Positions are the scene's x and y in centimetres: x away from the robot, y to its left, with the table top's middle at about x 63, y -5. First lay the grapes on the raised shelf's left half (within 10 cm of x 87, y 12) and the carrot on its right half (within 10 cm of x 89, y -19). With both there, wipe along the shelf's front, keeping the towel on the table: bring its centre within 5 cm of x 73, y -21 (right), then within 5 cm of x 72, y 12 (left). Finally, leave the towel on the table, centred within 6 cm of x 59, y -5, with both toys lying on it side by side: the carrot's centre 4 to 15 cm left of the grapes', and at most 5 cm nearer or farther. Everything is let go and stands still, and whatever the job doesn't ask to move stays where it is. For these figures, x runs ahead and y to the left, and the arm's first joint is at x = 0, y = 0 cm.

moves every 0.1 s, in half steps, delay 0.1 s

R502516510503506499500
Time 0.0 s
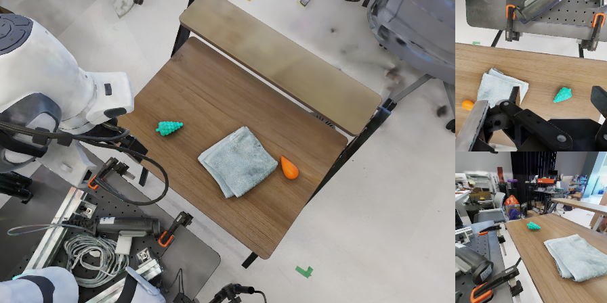C574 R448662296509599493414512550089e380559205

R504532521503510499500
R504552535505518498500
R506568544505524498500
R508578552507526499500
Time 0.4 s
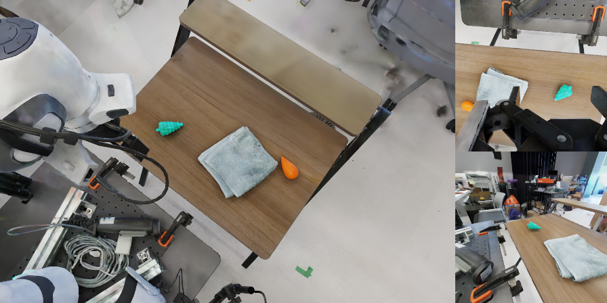C574 R449666299510599494417511555089e382559208

R511580553508528497500
R514580552508528497500
R515580550508528497500
R517578551506528496500
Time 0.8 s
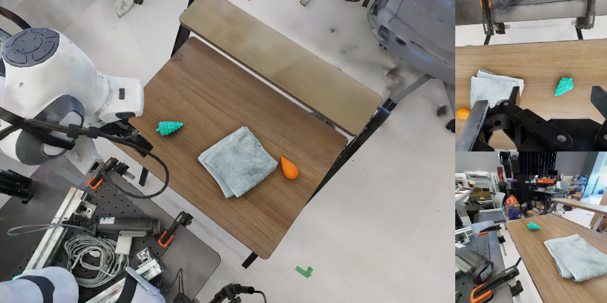C574 R449678307510599498425509566089e388558217

R518578552506528496500
R518578554506528496500
R520576557506528496500
R520576559506528496500
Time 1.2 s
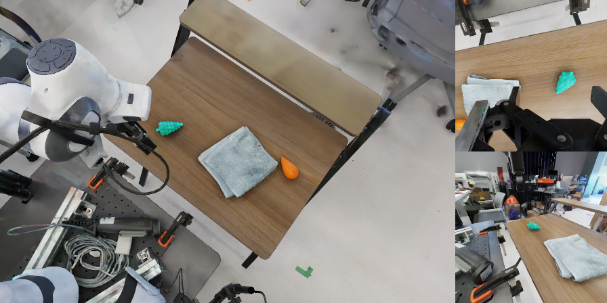C574 R450691315512599500436507577089e397559228

R521578562508528497500
R519578561508528497500
R519580561508528497500
R519580561507528499500
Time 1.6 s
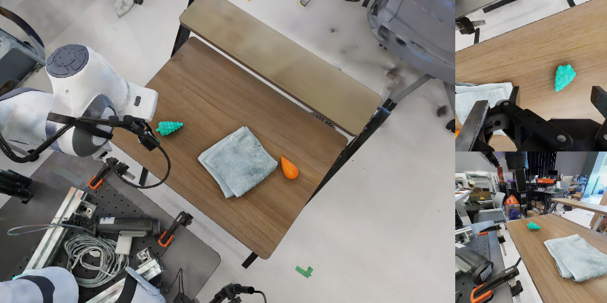C574 R451702322514599503447505585089e406563238

R520582559507528499500
R519560546505522498500
R517556540505520498500
R514550537506518496500
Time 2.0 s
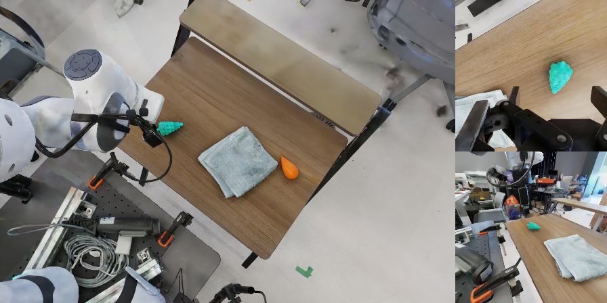C574 R452713328514599504458502591089e413568247

R513548534506516496500
R512536527503512497500
R510534522502510496500
R512528518502506496500
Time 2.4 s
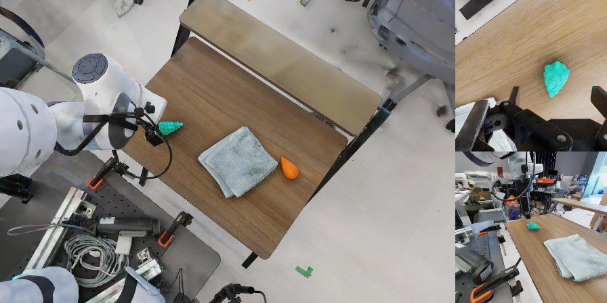C574 R453718331515599505463501593089e416571252

R511526516502506496500
R510526513
R510524511
R510522511
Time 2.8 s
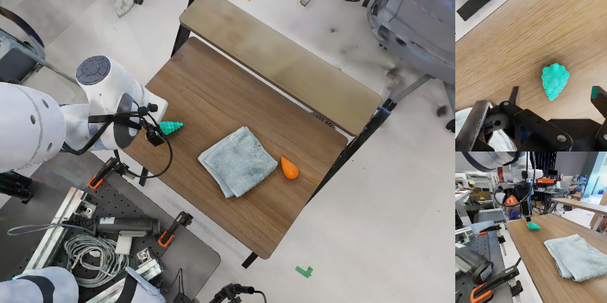C574 R453722332516599505466500594089e418573256

R510522511501504498500
R510520511
R510514511
R509508510
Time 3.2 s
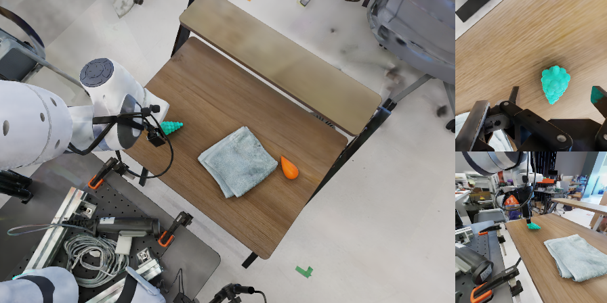C574 R453725332515599505467500594089e419575258

R509504509
R507502508
R508500506
R508502506
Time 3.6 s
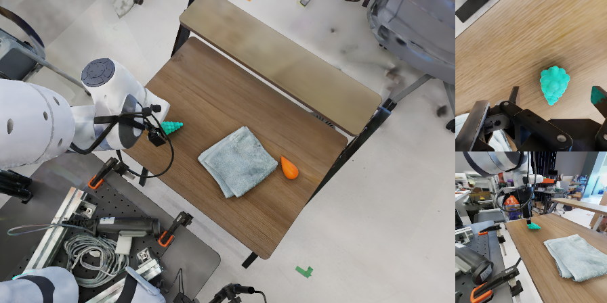C574 R453725333515599505467500594089e419575258

R506502505
R505502504
hold
hold
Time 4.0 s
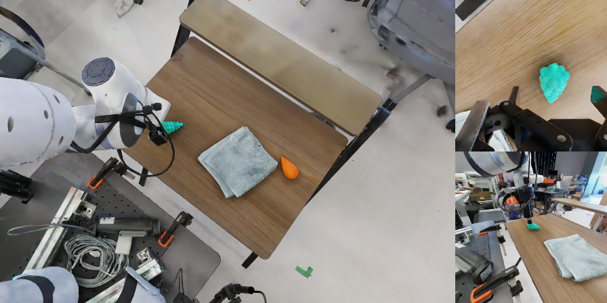C574 R454725334516599505468500595089e419576259

hold
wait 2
R499514502
R498528504
R498528504
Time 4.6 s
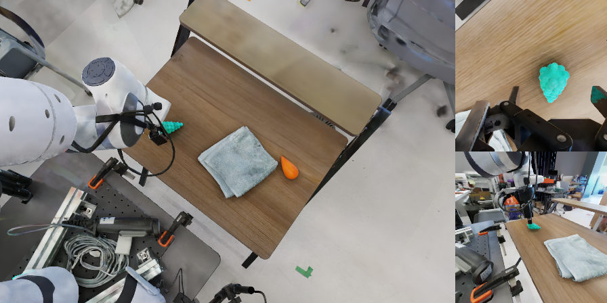C574 R454726334517598506468500595089e419577260

R498532504500498500500
R500532504
R500528504
R501526503
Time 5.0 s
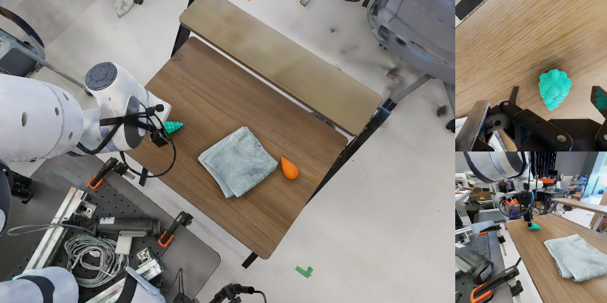C574 R454731334517598506467500594089e420579263

R501524503
R501522503
R501514503
R501512503
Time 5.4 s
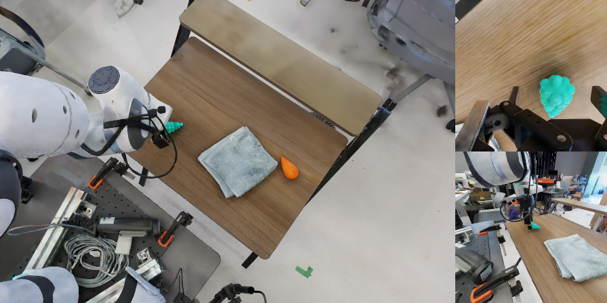C574 R454734334517598506467500594089e421581265

R501512503
R501510503
R499508502
R499504502501500498460
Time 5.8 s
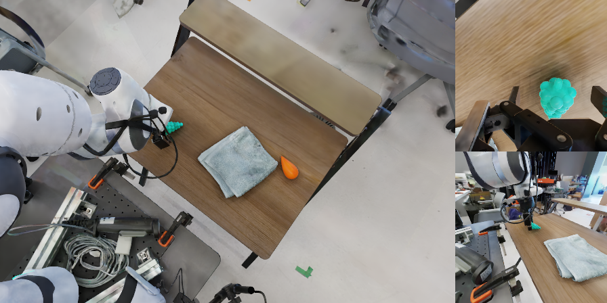C574 R454736334517598506467500594089e421582266

R499502502501500498460
R500500500500500500460
R500500500500500500460
R500500500500500500460
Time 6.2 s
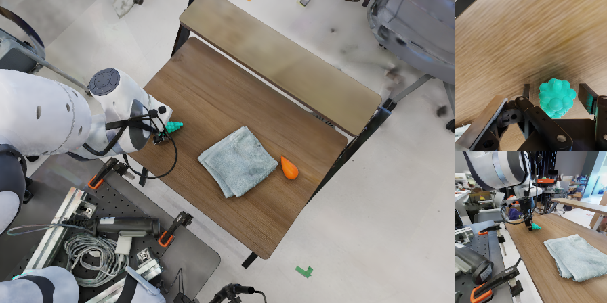C574 R454736334517598506466500594054e420582267

R500500500500500500460
R500500500500500500460
R501500498500500500460
R501500498500500500460
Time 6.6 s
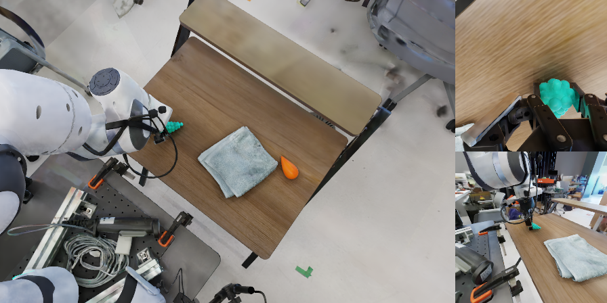C574 R454736335517598506466500594042e420582267

R500480500500500500460
R500462500
R507432508500496500490
R513406515500492500490
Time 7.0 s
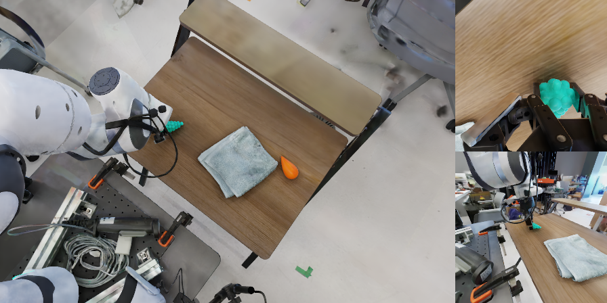C574 R454735335518598507466500594042e420582266

R530394526499486497490
R544392535499480497490
R547408541497478497490
R548426544496478498490
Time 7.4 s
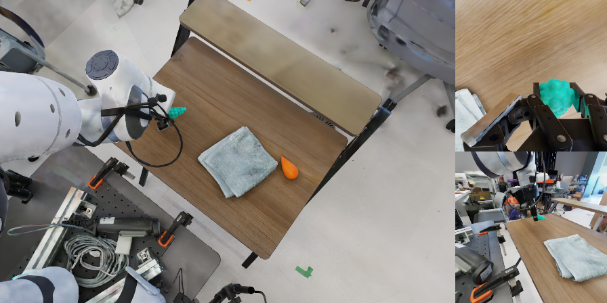C574 R460720343519597512459497591042e420577260

R548442545496478498490
R548452550496478500490
R548458554496480500490
R548464559496480500490
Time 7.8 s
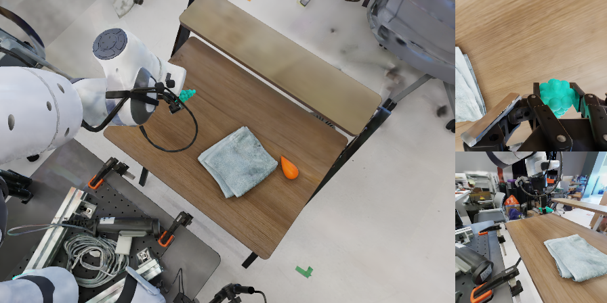C574 R468711351521597514451498587042e422577258

R549470561496480500490
R550472564497478501490
R552472565497478503490
R551472567497478503490
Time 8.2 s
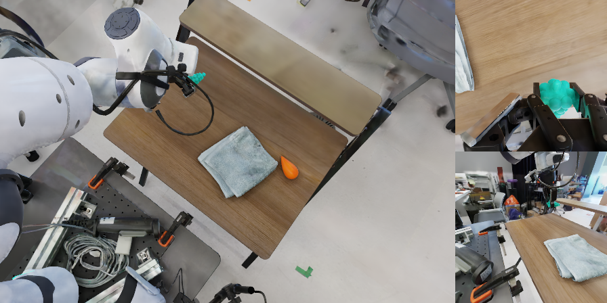C574 R475706359522596517444499583042e424579260

R551470567497478503490
R550470569497478503490
R550472569498478504490
R551472571498478504490
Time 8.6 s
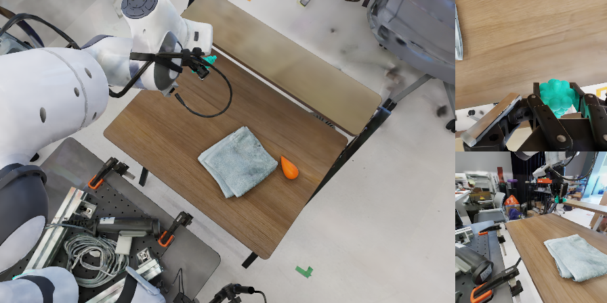C574 R485700370522595520435500576042e429584262

R551474571498478504490
R553474572498478504490
R552476574498478504490
R554480575498478504490
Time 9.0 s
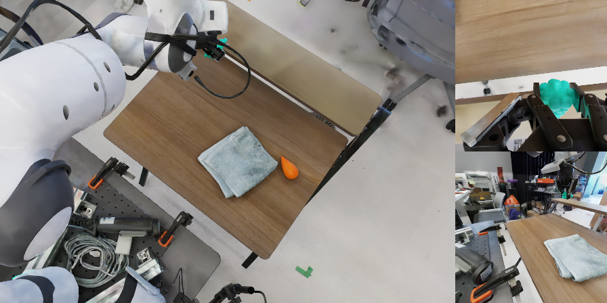C574 R493696380522595522428501569042e433590266

R553486576500478504490
R553492576500478504490
R550508570500480504490
R544518563500482504490
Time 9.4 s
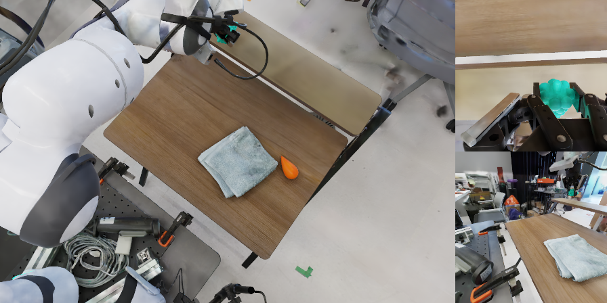C574 R501693389522594525422502563042e436599270

R529520548499486506490
R518528539499488506490
R508528530499488506490
R505526524499488506490
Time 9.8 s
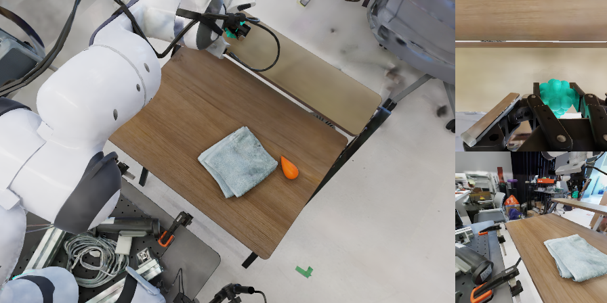C574 R506697394522594526420502559042e439607274

R499522517499492506490
R497518512499494506490
R496514509499494506490
R495510506499494506490
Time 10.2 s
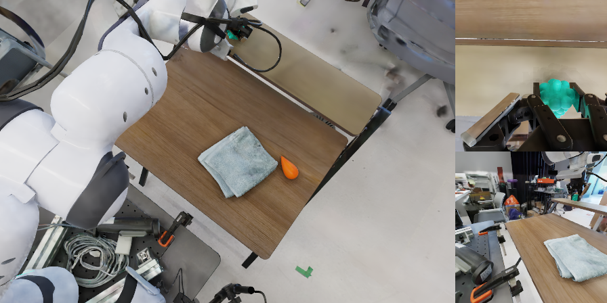C574 R507701396521594527418502558042e440612276

R495510506500494504490
R493510506500496504490
R493506506500496504490
R495502506500496504490
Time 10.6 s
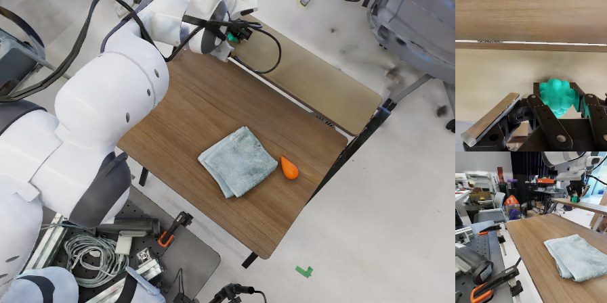C574 R507704396520594526418502557042e440614276

R497500507500496504490
R497500507500496504490
R496500505500496504540
R496500505500496504540
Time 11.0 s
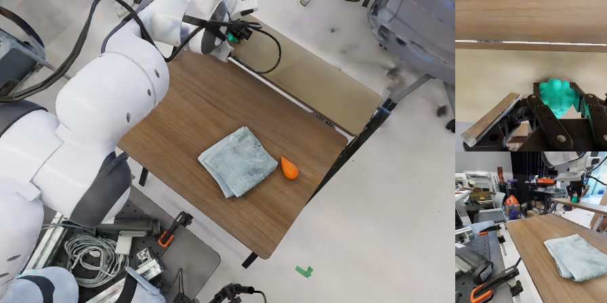C574 R507704396520594527418501557042e440614276

R495500502500496504540
R497500501499496502540
R498498499499498502529
R496498498497500501519
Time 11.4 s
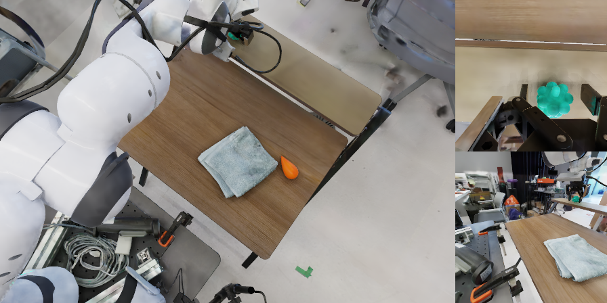C574 R507704397519594527417500556075e440615277

R496498498499500502509
hold
hold
hold
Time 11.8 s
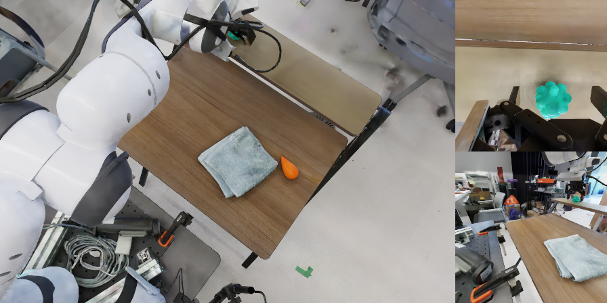C574 R506704397518595527417500556089e440614276

hold
R497482492
R495464487
R498442466498492499485
R499426443498484499485
R507434416496478500488
R513448396493476501500
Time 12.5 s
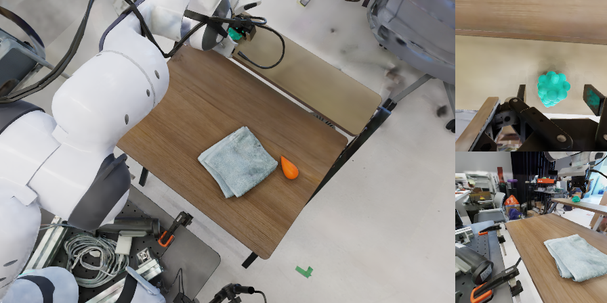C574 R508696395517594529414500551074e442610273

R518470386493474501500
R518486386493472501500
R517500389496472500500
R517506394496472500500
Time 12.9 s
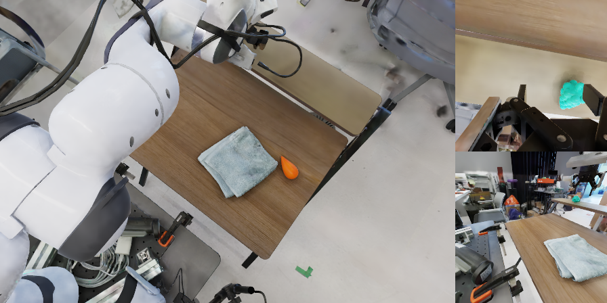C574 R513693382513595528409500540074e445602265

R519510399496472498500
R519512403499472497500
R520514406500472496500
R522514407502472496500
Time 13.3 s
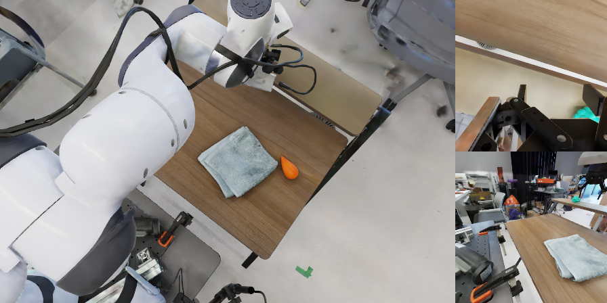C574 R519696368507596527404500527074e449599257

R521516409502472496500
R523516409502472496500
R522518411500472496500
R523520414500472496500
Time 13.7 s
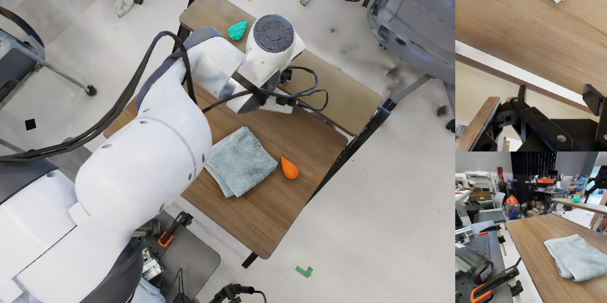C574 R524700355503596527401500512074e453598249

R522520416500474496500
R522522416499474497500
R522524416499472497500
R522526416499472497500
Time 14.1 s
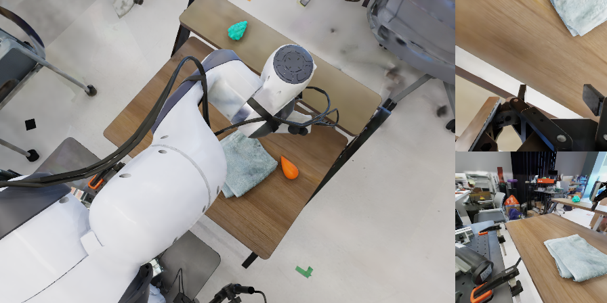C574 R531704341500597526400501496074e456598242

R523528418500472500500
R523530418500472500500
R524530421497472501500
R524530421497472501500
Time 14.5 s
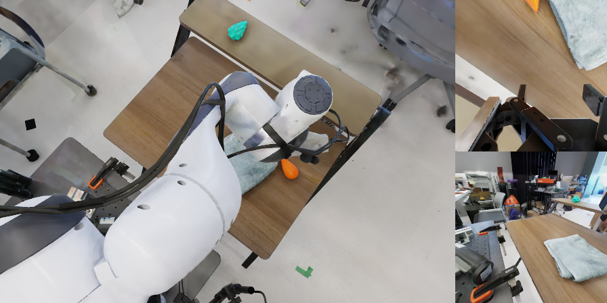C574 R535708330497597525401501484074e459599236

R526530422498472499500
R532530424498472499500
R535532426498472499500
R537534427498472499500
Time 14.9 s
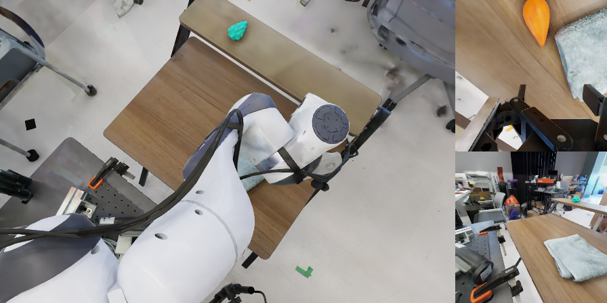C574 R539713317493597523405500470074e461601231

R528524451499480497500
R525526459499482497500
R523526462497484497500
R522526461497484497500
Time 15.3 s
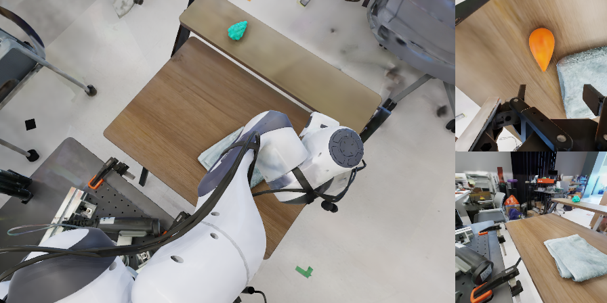C574 R543717308489597522408499460074e464604227

R520520470497488497500
R518524475497490497500
R514524482497492497500
R511526485497494497500
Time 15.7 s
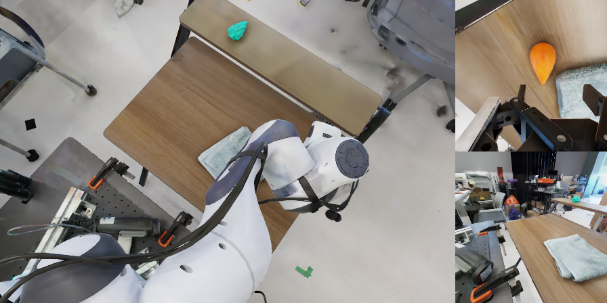C574 R545721304488597522411499455074e465607226

R510524487495494496500
R511522485495496496500
R514520484495496496500
R514520482495496496500
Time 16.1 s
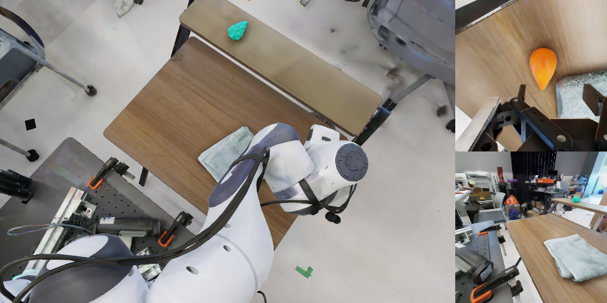C574 R545724303487597522412499452074e466609226

R514518482495496496500
R513514486495496496500
R510508487495498496500
R509506489495498496500
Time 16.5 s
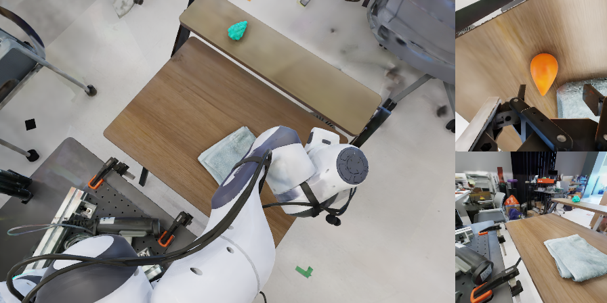C574 R546726303487597522413499451074e467611226

R509504491495498496500
R509502491495498496500
R506502492
R505502494
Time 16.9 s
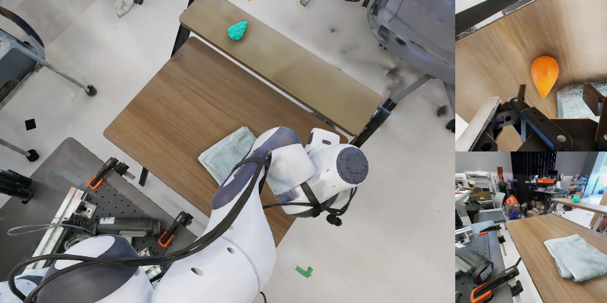C574 R547726302488597520413499450074e467611226

R502502496
hold
hold
hold
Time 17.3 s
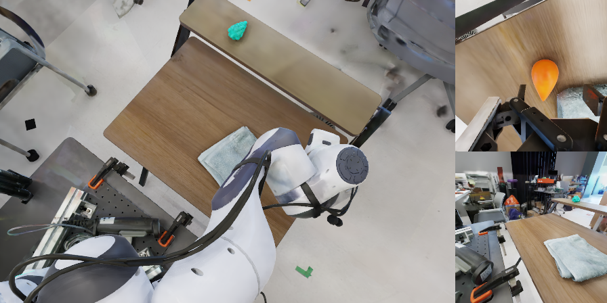C574 R547727301488597520413499450074e467611226

hold
R505514504
R512526508
R512526508
R512532508
R512532508501500498500
R512530508
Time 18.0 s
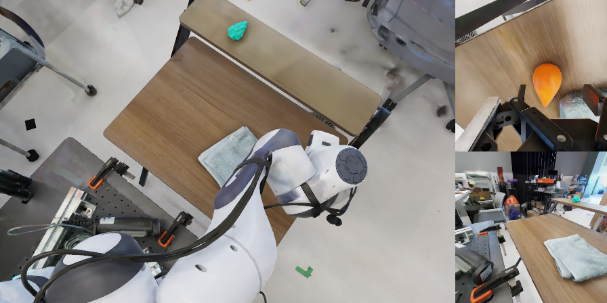C574 R548731301488597519413499450074e468614227

R512526508
R511524509
R512522508
R510516507
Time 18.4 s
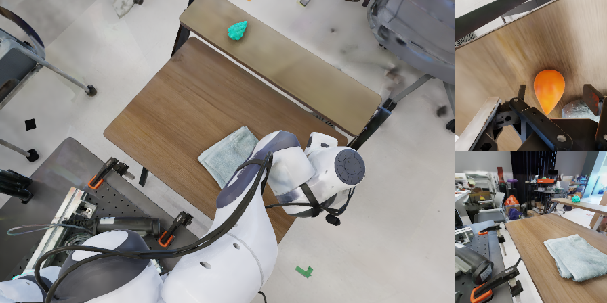C574 R548734301487597519413498450074e469617227

R510516507
R510516507
R512514508
R511510509
